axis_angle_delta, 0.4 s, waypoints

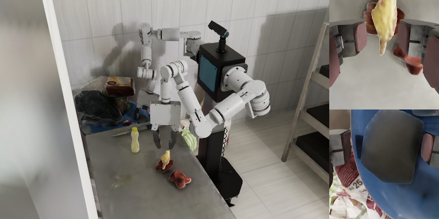R 438 -348 -156, 19 -16 -97, 76 -60 25, 101. L 498 340 160, 3 2 -100, -91 42 -1, 53. Camera 909 1477 1232, -28 -78 -56, -94 34 0

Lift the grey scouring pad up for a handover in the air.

right position: -0.2 0.2 0.0; rotation: 0.04 -0.12 0.99 0.5
left position: 0.0 0.0 0.0; rotation: -0.01 -0.01 -1.00 0.1; gripper: 5.3
